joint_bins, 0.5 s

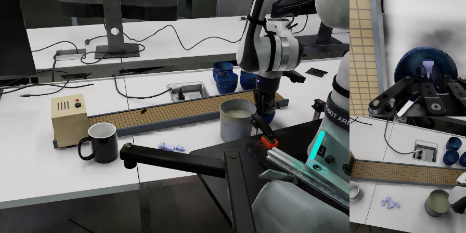R joints -15 49 1 -133 6 181 -106, 426 -116 31, -2 1 -100, -100 6 2, 16. Camera -384 528 667, 79 -30 -54, -36 -93 0

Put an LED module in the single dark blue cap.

128 128 128 128 128 128 128 0
